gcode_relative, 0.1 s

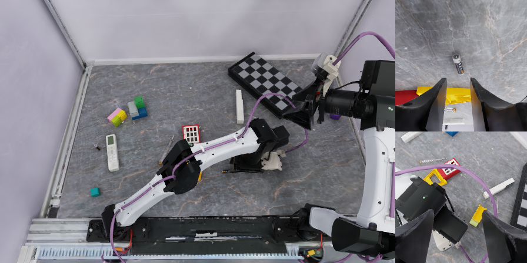R 244 -207 369, 47 81 -35, 86 -50 -2, 62. L 207 -87 48, 2 10 -99, -100 5 -1, 28. Camera -164 13 955, 49 3 -87, 0 -100 -3

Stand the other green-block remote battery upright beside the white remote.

T2 G91 G1 X-0.1 Y0.6 Z-5.2 A0.4 B0.2 C0.2 S27.6
